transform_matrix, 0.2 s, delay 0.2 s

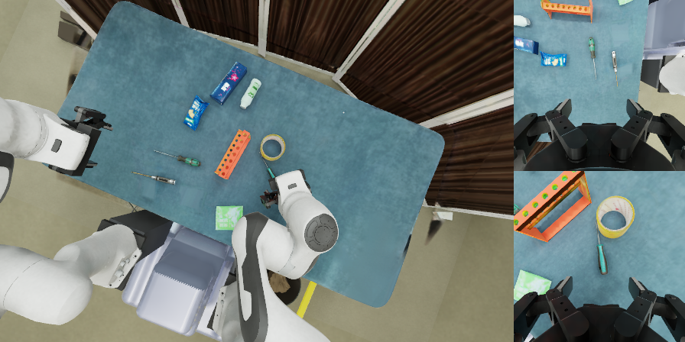R 413 -206 128, 16 20 -97, 66 -75 -5, 85. L 337 253 324, 3 1 -100, -100 1 -3, 85. Camera 399 -120 888, 5 1 -100, 39 -92 1
right matrix: 0.735 0.658 0.164 0.413 0.627 -0.752 0.204 -0.206 0.257 -0.047 -0.965 0.128; gripper: 0.085
left matrix: -0.011 -0.999 0.034 0.337 -1.000 0.011 0.007 0.253 -0.008 -0.034 -0.999 0.324; gripper: 0.085

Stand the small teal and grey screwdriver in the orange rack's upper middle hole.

right matrix: 0.639 0.753 0.160 0.419 0.726 -0.658 0.199 -0.207 0.255 -0.011 -0.967 0.109
